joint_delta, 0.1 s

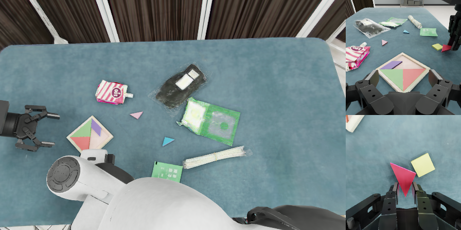R joints 35 26 21 -129 -21 152 21, 286 198 40, 0 -2 -100, 10 -99 2, 23. L joints 79 44 -40 -117 -25 111 95, 449 396 88, 9 -89 -45, -99 -10 0, 85. Camera 241 -13 833, 37 4 -93, 10 -100 0

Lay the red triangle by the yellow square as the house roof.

R454480536495501485363478
